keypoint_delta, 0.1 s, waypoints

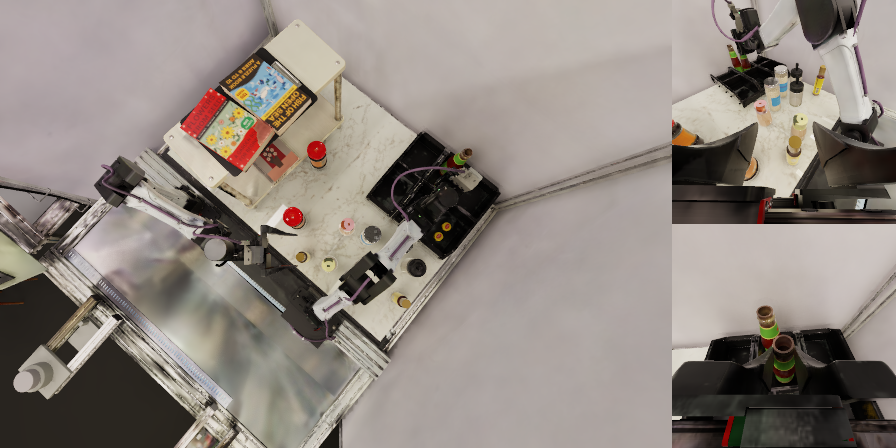R 395 850 269, 70 15 70, 71 1 -71, 31. L -135 796 22, 100 1 1, 1 2 -100, 86. Camera 1024, -1 99 13, 100 1 0

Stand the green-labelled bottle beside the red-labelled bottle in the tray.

R501510500481503518518501481 L494498496501502505500503496
